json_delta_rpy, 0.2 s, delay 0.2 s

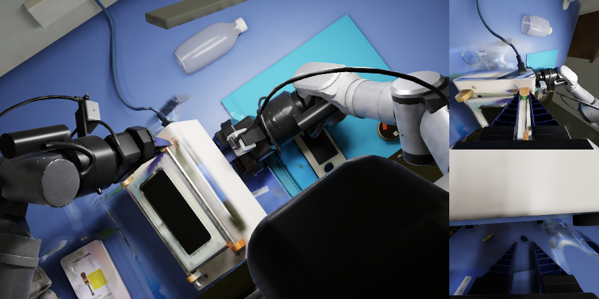R 289 6 17, 4 96 -29, 100 -4 0, 34. L 351 49 176, -4 -63 -78, 1 -78 63, 20. Camera 159 48 1162, 12 -9 -99, -58 -82 0

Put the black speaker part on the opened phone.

{"right": {"position": {"x": -0.1, "y": 5.5, "z": -4.5}}, "left": {"grip": 0.00}}
